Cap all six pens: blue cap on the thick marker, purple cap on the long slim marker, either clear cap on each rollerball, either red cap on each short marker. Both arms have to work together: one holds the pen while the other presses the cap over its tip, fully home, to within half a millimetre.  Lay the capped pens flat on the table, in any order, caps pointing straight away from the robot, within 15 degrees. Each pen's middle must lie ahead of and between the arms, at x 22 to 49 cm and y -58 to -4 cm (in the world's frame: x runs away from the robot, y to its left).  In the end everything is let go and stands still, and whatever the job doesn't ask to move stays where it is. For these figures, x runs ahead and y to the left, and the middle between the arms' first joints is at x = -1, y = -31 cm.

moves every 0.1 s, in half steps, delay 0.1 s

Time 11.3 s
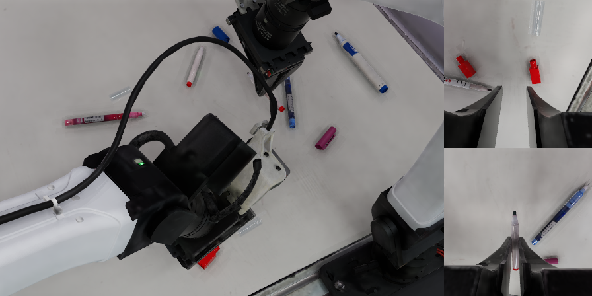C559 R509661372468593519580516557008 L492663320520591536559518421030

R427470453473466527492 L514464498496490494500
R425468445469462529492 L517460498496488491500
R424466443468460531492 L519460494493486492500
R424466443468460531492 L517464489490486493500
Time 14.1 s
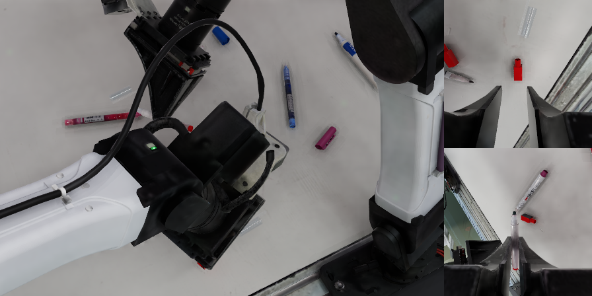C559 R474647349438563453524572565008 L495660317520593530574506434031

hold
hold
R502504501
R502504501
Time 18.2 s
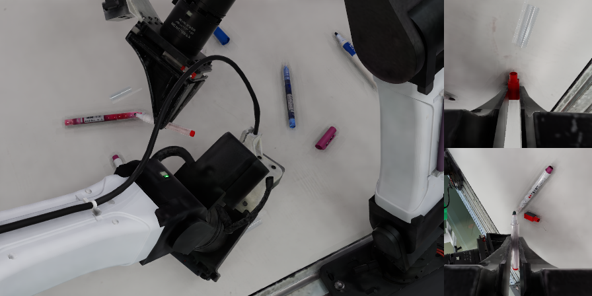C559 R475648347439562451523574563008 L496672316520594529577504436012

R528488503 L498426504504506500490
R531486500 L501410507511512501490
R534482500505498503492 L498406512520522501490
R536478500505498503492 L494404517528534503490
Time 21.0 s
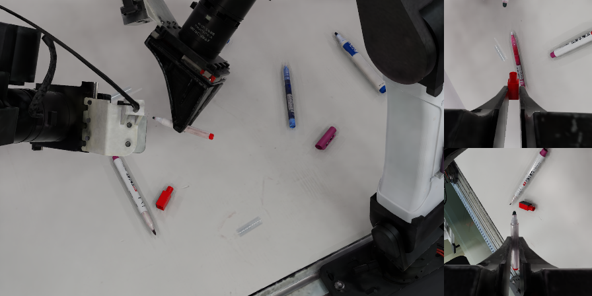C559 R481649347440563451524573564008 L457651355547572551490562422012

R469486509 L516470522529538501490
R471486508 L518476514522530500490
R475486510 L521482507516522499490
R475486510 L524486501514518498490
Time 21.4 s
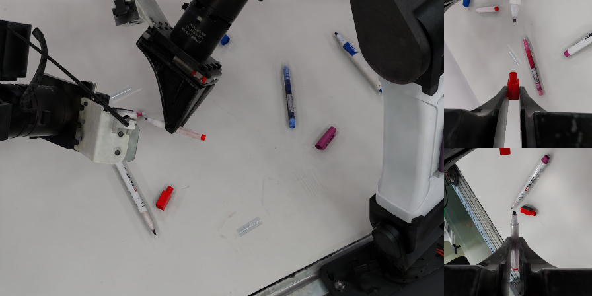C559 R478649347440563451524573564008 L459648357553568551479569431012

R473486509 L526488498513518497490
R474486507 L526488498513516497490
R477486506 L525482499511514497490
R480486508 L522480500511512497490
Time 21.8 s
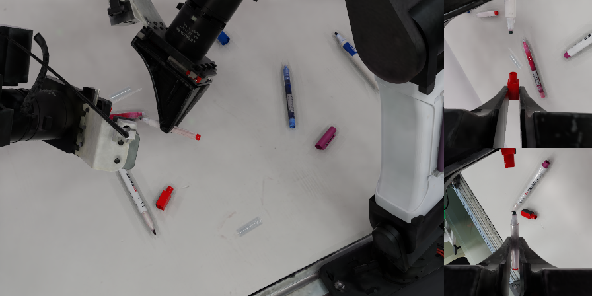C559 R477649347440563451524573564008 L460649356554567551475571434012

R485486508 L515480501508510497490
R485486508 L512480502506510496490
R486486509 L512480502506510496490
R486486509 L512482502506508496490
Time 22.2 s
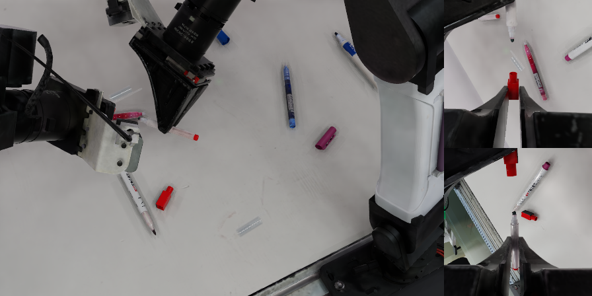C559 R476649347440563451524573564008 L461649356555566551474571435012

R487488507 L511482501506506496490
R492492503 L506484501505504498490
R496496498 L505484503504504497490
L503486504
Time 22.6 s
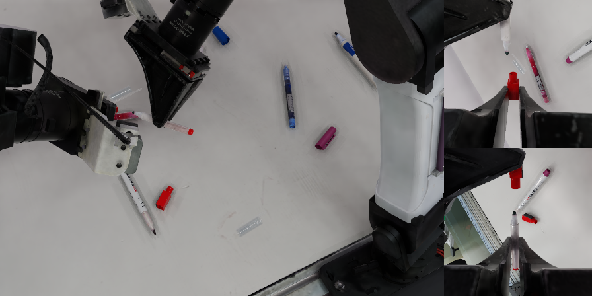C559 R474648348439563452523572565008 L462649356557565550473572436012

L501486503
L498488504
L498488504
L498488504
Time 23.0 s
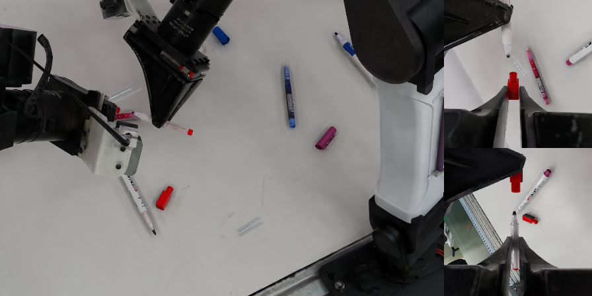C559 R474648348439563452523573565008 L462648356558565549473573437012

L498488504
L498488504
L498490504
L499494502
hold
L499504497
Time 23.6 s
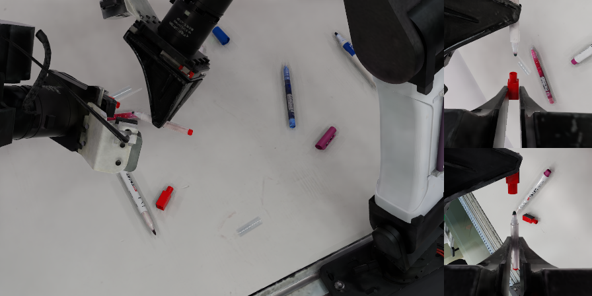C559 R474648348439563452523573565008 L463647357559564550473574438012

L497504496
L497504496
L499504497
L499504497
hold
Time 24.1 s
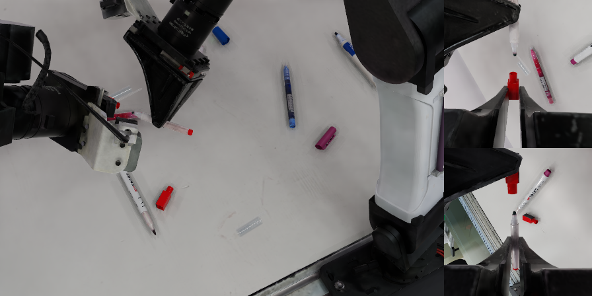C559 R474648348439563452523573565008 L463647356559564550473573438012

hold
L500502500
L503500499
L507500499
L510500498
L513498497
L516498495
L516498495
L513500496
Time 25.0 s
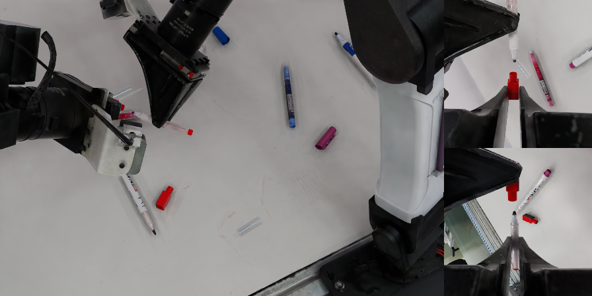C559 R474648348439563452523573565008 L465647356560564549472573438012

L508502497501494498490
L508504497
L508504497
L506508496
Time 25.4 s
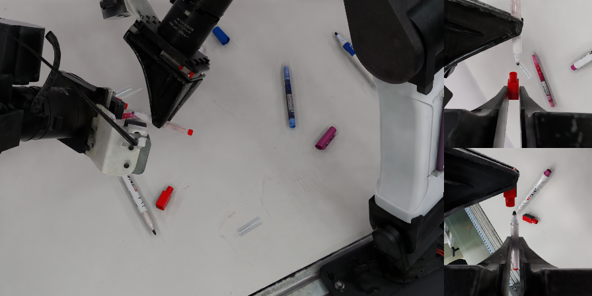C559 R474648348439563452523573565008 L465646356559563550472574439012

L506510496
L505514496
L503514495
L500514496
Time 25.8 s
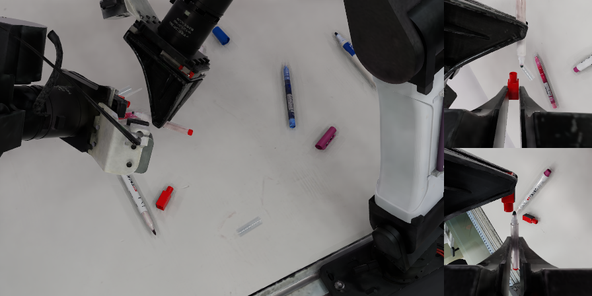C559 R474648348439563452523573565008 L467645356560562550473575439012

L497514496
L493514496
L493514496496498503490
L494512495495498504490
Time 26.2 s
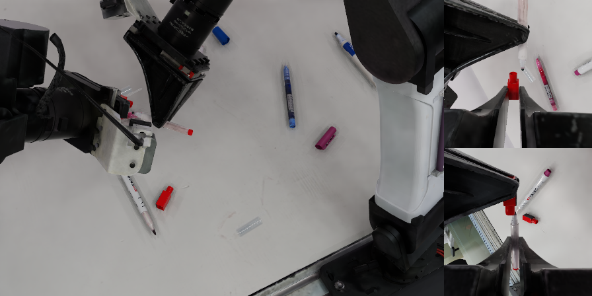C559 R474648348439563452523573565008 L467645356560561551474576440012

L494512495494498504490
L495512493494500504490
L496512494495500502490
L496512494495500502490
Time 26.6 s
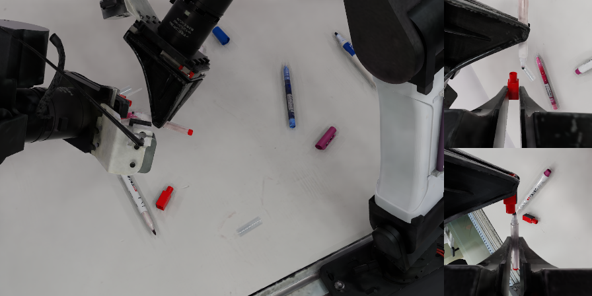C559 R474648348439563452523573565008 L467645356559561552474576440012

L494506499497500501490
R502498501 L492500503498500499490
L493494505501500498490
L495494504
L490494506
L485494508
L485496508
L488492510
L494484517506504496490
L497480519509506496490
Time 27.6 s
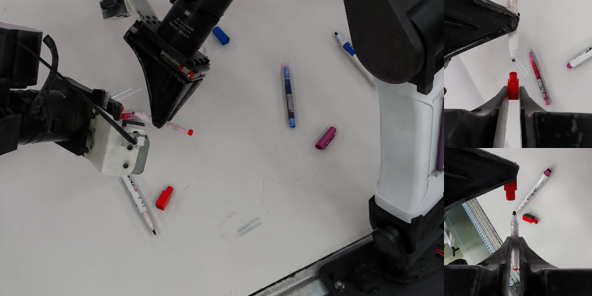C559 R474648348439563452523573565008 L464647355557565550475573436012

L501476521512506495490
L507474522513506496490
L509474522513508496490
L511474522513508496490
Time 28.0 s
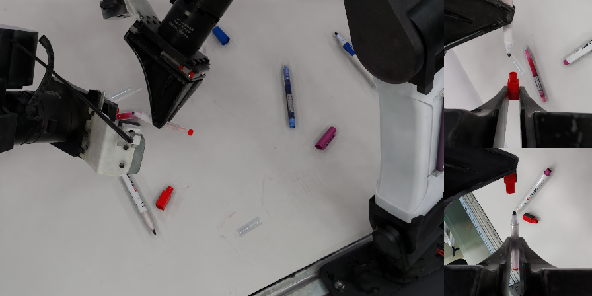C559 R474648348439563452523573565008 L462648355557565550475572435012

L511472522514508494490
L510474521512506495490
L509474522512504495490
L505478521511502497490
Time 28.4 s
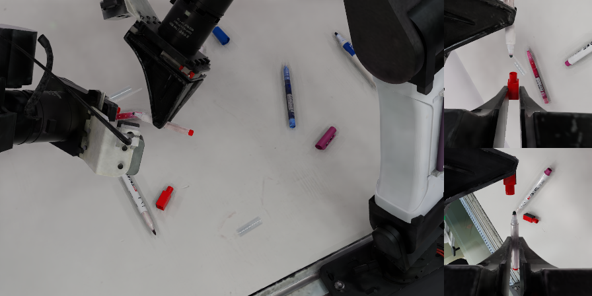C559 R474648348439563451523573565008 L463647355558564550474573437012

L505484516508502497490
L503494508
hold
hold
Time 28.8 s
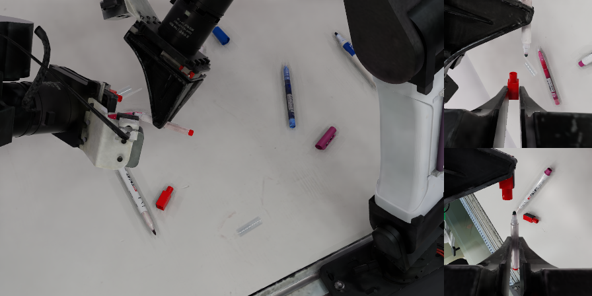C559 R474648348439563451523573565008 L464644357560561552474576440012

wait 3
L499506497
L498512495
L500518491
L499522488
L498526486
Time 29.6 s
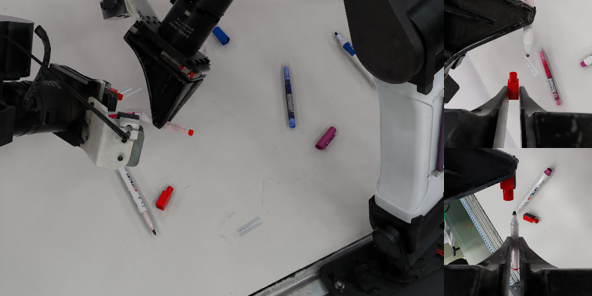C559 R474648348439563451523573565008 L464644358560560553475577441012

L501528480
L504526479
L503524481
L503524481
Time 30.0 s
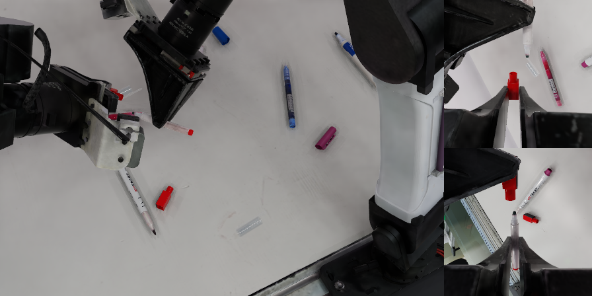C559 R474647348439562451523573565008 L464644358560559553475577442012

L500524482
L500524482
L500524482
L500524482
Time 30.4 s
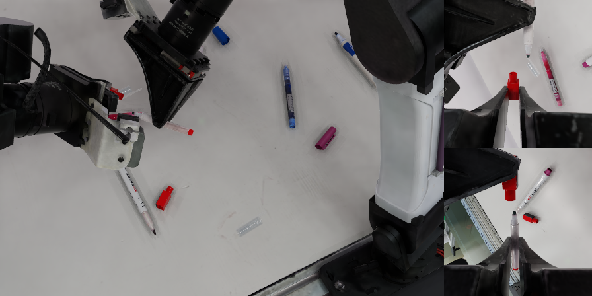C559 R474647348439562451523573565008 L464644358560559553475578442012

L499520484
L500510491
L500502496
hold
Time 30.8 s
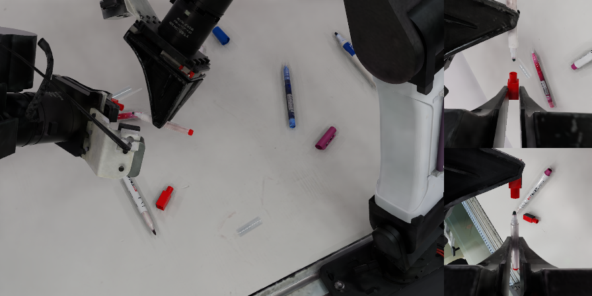C559 R474647348439562451523573565008 L464647356560561551474576440012

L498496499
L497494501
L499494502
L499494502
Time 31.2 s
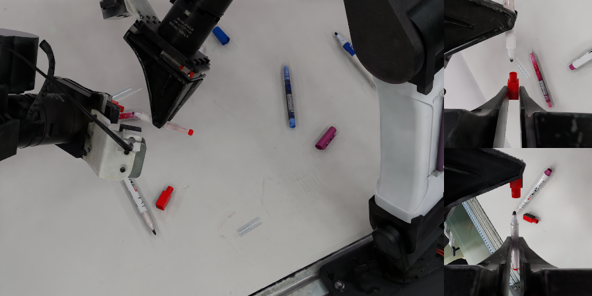C559 R474647348439562451523573565008 L464648356559562552474575439012

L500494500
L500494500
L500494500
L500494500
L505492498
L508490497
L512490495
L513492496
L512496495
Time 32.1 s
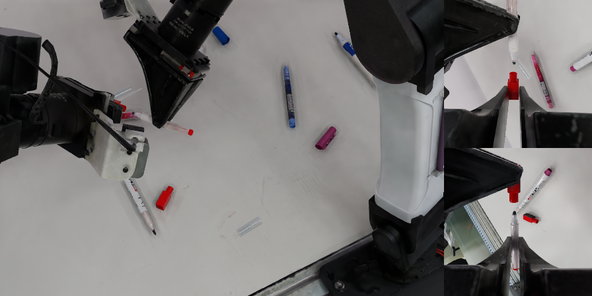C559 R474647348439562451523573565008 L465647355560561552474576440012

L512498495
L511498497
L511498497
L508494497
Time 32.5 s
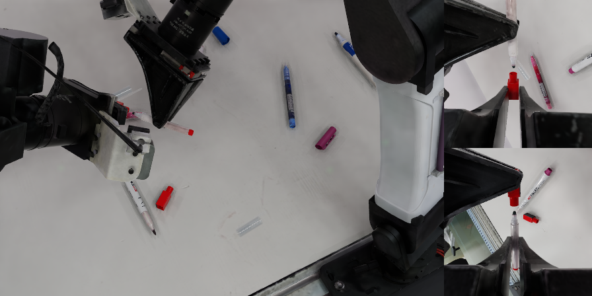C559 R474647348439562451523573565008 L466647355558562552474575439012

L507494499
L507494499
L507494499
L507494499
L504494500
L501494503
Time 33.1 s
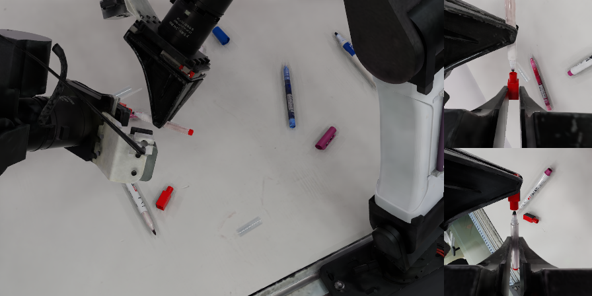C559 R474647348439562451523573565008 L467647354559562552474575439012

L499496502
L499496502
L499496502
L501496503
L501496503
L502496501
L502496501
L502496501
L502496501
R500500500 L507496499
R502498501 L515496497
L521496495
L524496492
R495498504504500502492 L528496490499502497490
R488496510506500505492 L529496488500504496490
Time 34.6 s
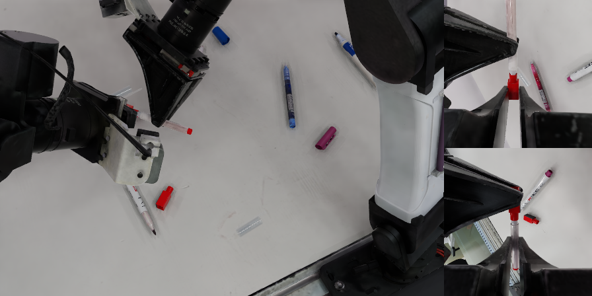C559 R474647348438562451522573565008 L469647353560562551475575439012

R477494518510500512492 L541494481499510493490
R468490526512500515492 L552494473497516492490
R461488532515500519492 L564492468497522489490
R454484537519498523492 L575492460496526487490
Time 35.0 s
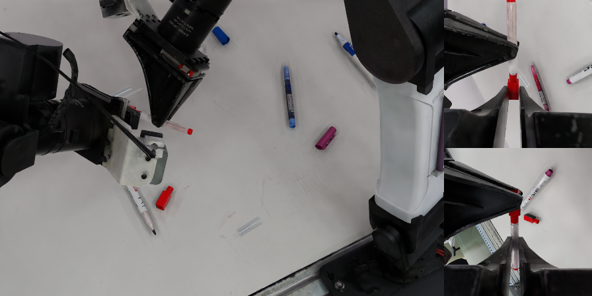C559 R474647348439562451523573565008 L470647353560561552475575439012

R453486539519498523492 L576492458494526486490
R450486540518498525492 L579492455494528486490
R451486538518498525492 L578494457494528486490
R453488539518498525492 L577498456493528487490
